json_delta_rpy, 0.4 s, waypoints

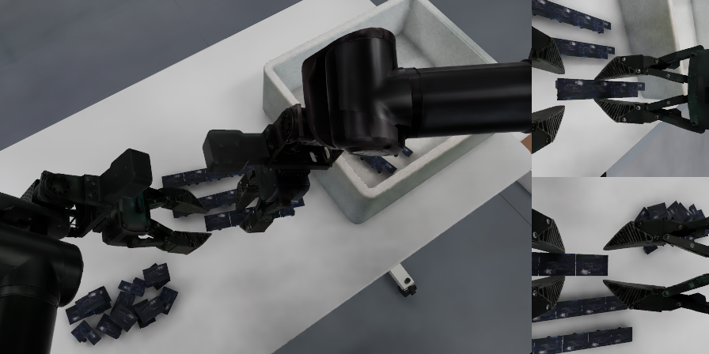R 454 -86 86, 14 40 -91, 94 -34 0, 26. L 477 -25 87, -26 -69 -68, -94 35 0, 40. Camera 172 55 834, 38 -25 -89, -55 -84 0

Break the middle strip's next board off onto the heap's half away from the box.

{"right": {"position": {"x": -0.1, "y": 0.1, "z": -0.1}, "rotation": {"roll": 0.0, "pitch": -0.1, "yaw": 0.0}, "grip": 0.00}, "left": {"position": {"x": -7.3, "y": -19.8, "z": -6.9}, "rotation": {"roll": 0.2, "pitch": 0.0, "yaw": -0.5}, "grip": 0.00}}
